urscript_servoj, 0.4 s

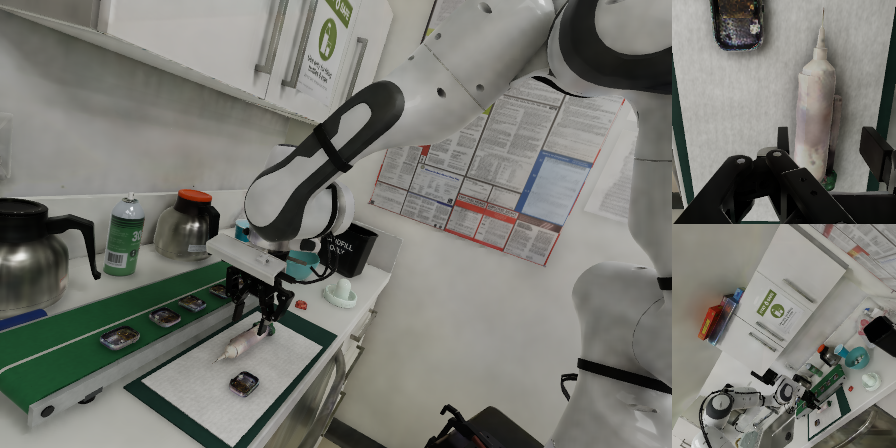R joints 49 23 -27 -127 18 147 72, 508 204 59, 0 0 -100, 90 44 0, 56. Camera 35 532 432, 69 -69 -23, -63 -72 29
servoj([0.8631, 0.4032, -0.4669, -2.2232, 0.3060, 2.5657, 1.2626])
rq_move(93)

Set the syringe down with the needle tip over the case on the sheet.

servoj([0.8568, 0.4343, -0.4537, -2.2214, 0.3324, 2.5904, 1.2576])
rq_move(94)
